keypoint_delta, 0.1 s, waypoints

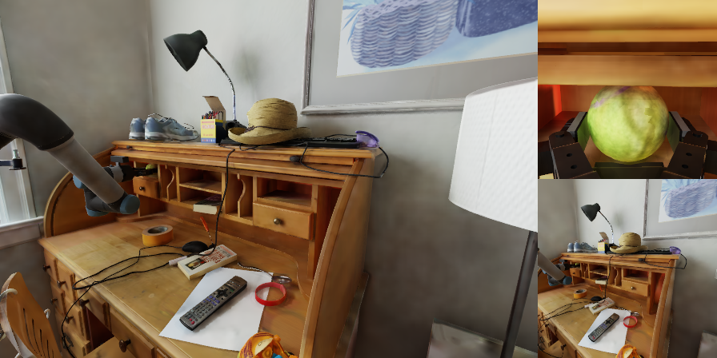R -587 164 1087, 46 0 89, 89 0 -46, 59. Camera 444, 0 18 98, 100 -1 0

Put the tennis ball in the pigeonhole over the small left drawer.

R505500505535501482464501519
